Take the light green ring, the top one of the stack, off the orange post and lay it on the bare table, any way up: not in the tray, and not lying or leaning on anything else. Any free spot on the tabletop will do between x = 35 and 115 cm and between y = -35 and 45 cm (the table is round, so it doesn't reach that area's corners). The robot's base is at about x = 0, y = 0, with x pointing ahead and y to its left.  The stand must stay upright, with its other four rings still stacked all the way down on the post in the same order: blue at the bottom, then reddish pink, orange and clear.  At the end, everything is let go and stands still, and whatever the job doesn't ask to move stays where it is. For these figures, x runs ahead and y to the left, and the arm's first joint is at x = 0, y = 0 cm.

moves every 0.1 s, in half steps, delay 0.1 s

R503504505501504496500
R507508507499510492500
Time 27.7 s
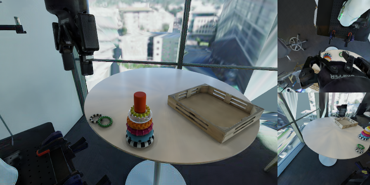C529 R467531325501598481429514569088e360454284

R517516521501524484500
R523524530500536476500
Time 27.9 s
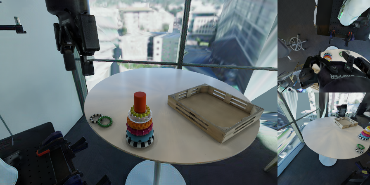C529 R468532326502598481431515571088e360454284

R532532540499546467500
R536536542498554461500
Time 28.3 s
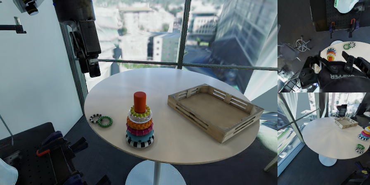C529 R472536333514597481451524584088e359453287

R541538543497560459500
R543536544497560459500
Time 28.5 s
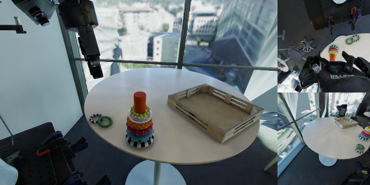C529 R475539337521595478467528590088e359452291

R544536542499558459500
R544534542499558459500
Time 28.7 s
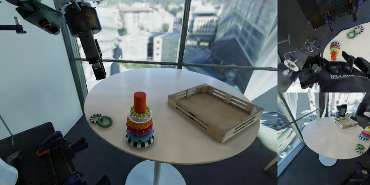C529 R478541341527593475484530594088e360451296

R544534542498556461500
R542534541498556461500
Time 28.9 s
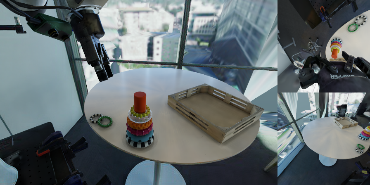C529 R480544344533590470501531595088e362450301

R543530544498554463500
R547528546500552464500
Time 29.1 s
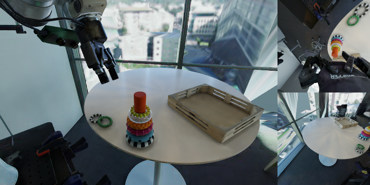C529 R482547347538586465517530594088e364449306

R549528547500550465500
R549530549502550466500
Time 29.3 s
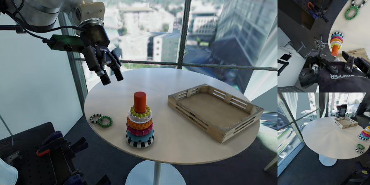C529 R484549350541582460532528590088e368447312

R547532546501550468500
R546532542501550470500
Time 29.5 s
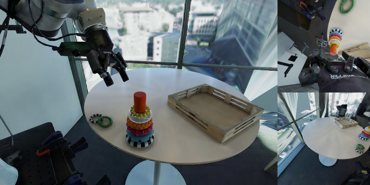C529 R487551353544578456545523586088e373446316

R546532538501550470500
R546534538501550470500
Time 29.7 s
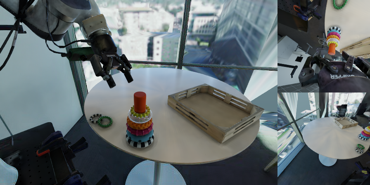C529 R490553356545574451557519580088e381445320

R543536532501546472500
R542538527502544476500
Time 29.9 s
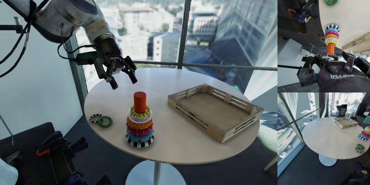C529 R492556358545570445567513573088e390445322

R538536516503538480500
R535532508503534482500
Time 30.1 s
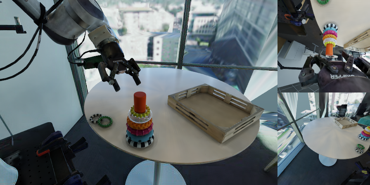C529 R494558359545568441575508566088e400445323

R528524501500528486500
R521518497500524488500
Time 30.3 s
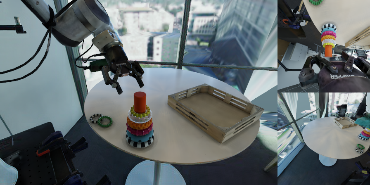C529 R497561359543566439580504560088e408446323

R514508500499516492500
R510500502499510496500
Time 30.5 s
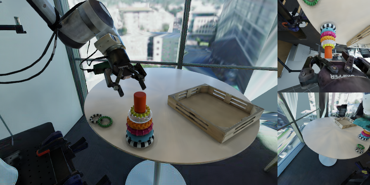C529 R498563359541566437583501555088e413447323

R508494501496506497500
R506490501
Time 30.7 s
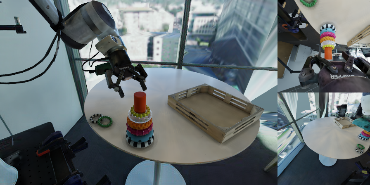C529 R498564359540566436584500554088e415448323

R504490501
R504492501
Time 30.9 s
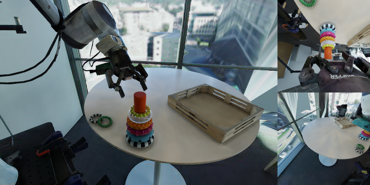C529 R498563359540566436585500553088e416448323

R502494502
R502498502
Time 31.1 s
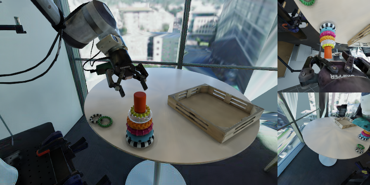C529 R499563359540565435585500553088e416448323

R500500502
hold
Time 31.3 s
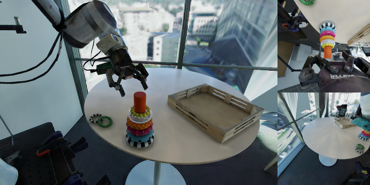C529 R499562359540564435585500552088e417449323

hold
hold
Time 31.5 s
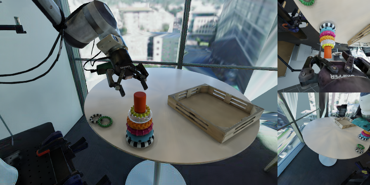C529 R499563359540564434585501552088e417449323

hold
R505514483
R507524469
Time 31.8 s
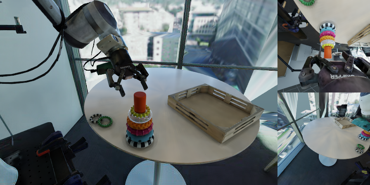C529 R499563359540564434585501552088e417449323

R509534457
R509534459
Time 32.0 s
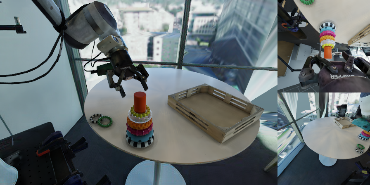C529 R499563359540564434585501552088e418449323

R510534465
R511532471
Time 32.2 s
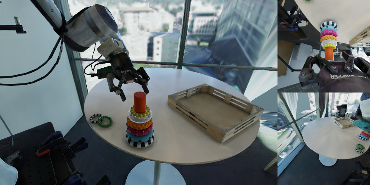C529 R500565355540563433586501552088e419449323

R510530475
R508528477506498501500
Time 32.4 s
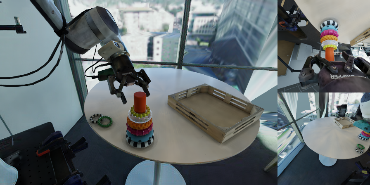C529 R501567353540563433586501552088e419449323

R508526479506498501500
R508524479
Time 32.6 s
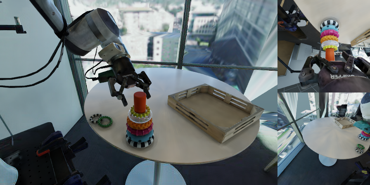C529 R501568352540563433586501552088e420449322

R508524479
R507524481
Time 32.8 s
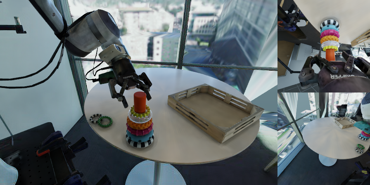C529 R502569351540563433586501552088e420449322

R505520485
R502516488
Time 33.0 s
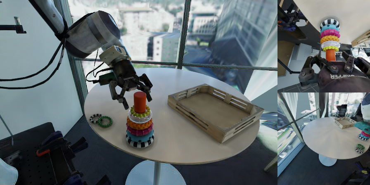C529 R502570350540563433586501552088e421450322

R501514492
R501512492
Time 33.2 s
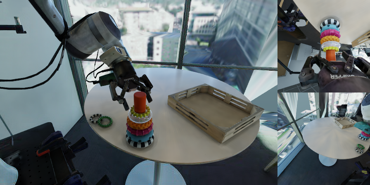C529 R502570350540563433586501552088e421450322

R501512492
R499512492
R499508492
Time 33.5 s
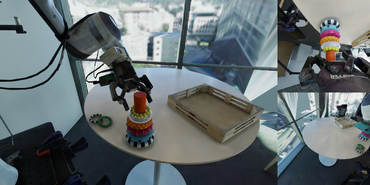C529 R502571350540564434585501552088e421450322

R499502492
R501496496
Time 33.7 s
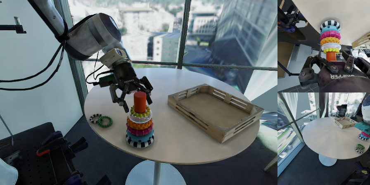C529 R502572349539564434585501552088e421450322

R500492498
R500492500
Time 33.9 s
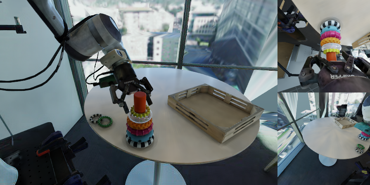C529 R503573349539565435585501552088e421450321

R498492500
R498496500
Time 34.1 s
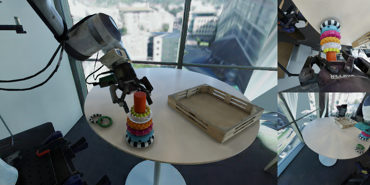C529 R503572349540565435585500552088e421449321

hold
hold
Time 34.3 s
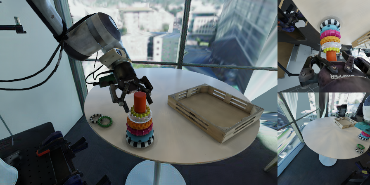C529 R503572349540564435585500552088e420449321

hold
hold
